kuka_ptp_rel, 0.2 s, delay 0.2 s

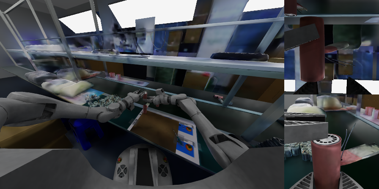R joints -64 -21 -12 -91 9 -30 47, 429 -25 150, 57 75 -34, 80 -60 0, 37. L joints 13 52 113 -103 112 32 -28, 438 12 227, 85 -52 -3, 52 85 -1, 44. Base. Camera -238 22 584, 87 -2 -50, -1 -100 1

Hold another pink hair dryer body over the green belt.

R: PTP_REL {A1 -0.13, A2 -0.02, A3 0.10, A4 -0.22, A5 0.02, A6 -0.07, A7 -0.07}
R: GRIP(0.0)
L: PTP_REL {A1 -1.03, A2 0.92, A3 -0.17, A4 -1.94, A5 -0.43, A6 -1.24, A7 -0.17}
L: GRIP(46.0)
